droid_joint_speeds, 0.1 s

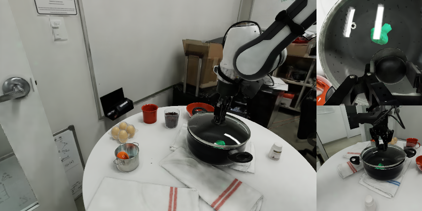R joints -16 38 3 -109 -4 150 -8, 625 -137 164, 4 0 -100, 4 100 0, 46. Camera 459 503 542, 52 -72 -46, -81 -59 0

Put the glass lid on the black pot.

[0.01, 0.05, -0.01, 0.01, -0.01, 0.05, 0.01, 0.93]
